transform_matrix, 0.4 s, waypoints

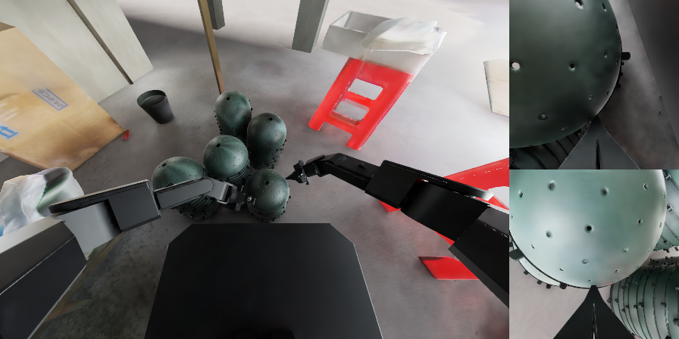R 518 -134 167, -2 75 -66, 73 47 50, 0. L 414 67 154, 7 -48 -87, -94 27 -22, 0. Base. Camera 218 22 771, 50 0 -87, 0 -100 0
right matrix: -0.685 0.728 -0.025 0.518 0.470 0.467 0.749 -0.134 0.557 0.501 -0.663 0.167; gripper: 0.000
left matrix: -0.347 -0.935 0.069 0.414 -0.833 0.273 -0.482 0.067 0.432 -0.224 -0.874 0.154; gripper: 0.000
base: 0.000 0.000 0.000

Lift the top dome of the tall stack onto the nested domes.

right matrix: -0.687 0.725 -0.051 0.510 0.440 0.471 0.765 -0.120 0.578 0.503 -0.642 0.155
left matrix: -0.353 -0.932 0.082 0.418 -0.818 0.265 -0.510 0.052 0.454 -0.247 -0.856 0.151
base: 0.000 0.000 0.001
